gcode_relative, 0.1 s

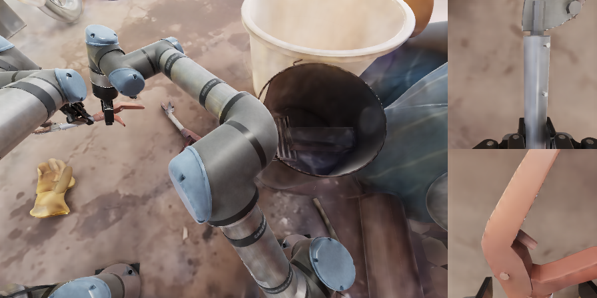R 582 339 142, -10 36 -93, -97 -25 1, 88. L 565 400 149, 4 -17 -98, 97 25 0, 22. Camera 77 0 752, 45 -12 -88, -15 -99 6

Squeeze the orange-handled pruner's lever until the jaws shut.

T1 G91 G1 X3.3 Y-9.1 Z0.1
T2 G91 G1 X0.0 Y0.0 Z0.0 A0.0 B0.0 C0.0 S0.0
